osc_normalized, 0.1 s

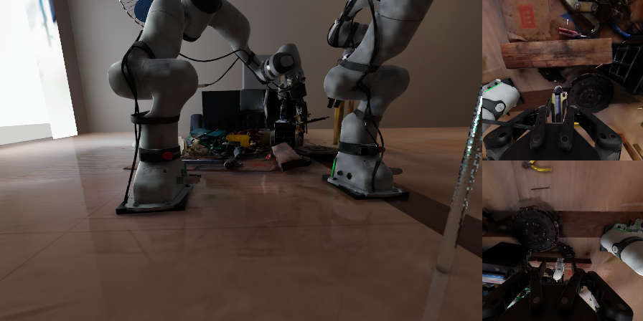R 311 -407 266, 1 30 -95, -100 7 2, 62. L 332 -277 196, -6 -26 -96, 98 -21 -1, 37. Camera -664 160 245, 97 -12 -23, -12 -99 0

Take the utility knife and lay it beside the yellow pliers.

[0.002, 0.029, -0.024, -0.003, -0.002, -0.007, -0.38, 0.000, 0.000, 0.000, 0.000, 0.000, 0.000, 1.00]
